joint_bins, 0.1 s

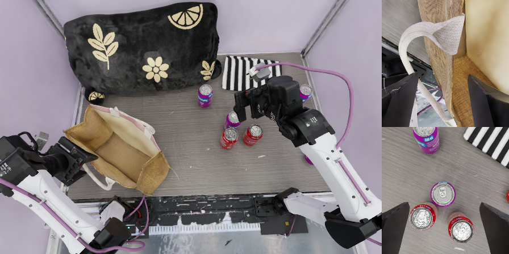R joints 23 74 79 -42 0 0, 329 -160 274, 73 32 -61, 40 -92 -1, 86. L joints 45 65 81 -92 20 -7, 149 371 244, 40 -9 -91, 69 -62 36, 62. Camera -1 36 910, 37 0 -93, -4 -100 -2

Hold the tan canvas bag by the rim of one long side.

132 128 125 128 133 134 255 126 128 124 131 129 127 170
